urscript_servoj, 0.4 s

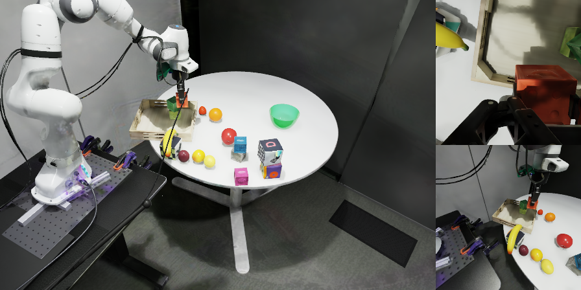R joints 10 23 -27 -119 16 138 30, 558 -162 181, -1 0 -100, 82 57 -1, 49. Camera -551 -917 1039, 68 34 -65, 46 -89 1
servoj([0.1768, 0.4031, -0.4701, -2.0850, 0.2728, 2.4156, 0.5169])
rq_move(115)

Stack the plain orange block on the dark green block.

servoj([0.1778, 0.4191, -0.3928, -2.0093, 0.2189, 2.3787, 0.2923])
rq_move(232)
